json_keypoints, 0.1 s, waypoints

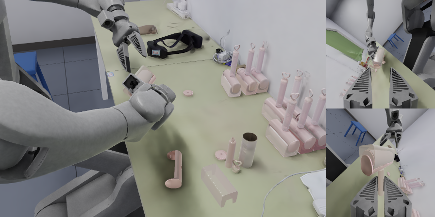R 412 -32 129, 31 80 -51, 72 14 67, 21. L 376 121 194, 5 -94 -34, -64 23 -73, 71. Camera 161 -839 677, 26 78 -57, 95 -31 0
{"right": {"points": [374.1, -128.2, 190.2, 397.1, -35.0, 115.3, 426.5, -29.1, 142.6]}, "left": {"points": [370.7, 233.8, 234.1, 347.0, 131.5, 160.4, 405.3, 110.4, 226.7]}}

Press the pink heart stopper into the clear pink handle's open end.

{"right": {"points": [369.1, -157.1, 169.5, 393.4, -52.0, 115.7, 408.0, -49.0, 133.0]}, "left": {"points": [376.5, 239.5, 217.1, 352.1, 135.4, 145.8, 415.3, 117.2, 210.0]}}
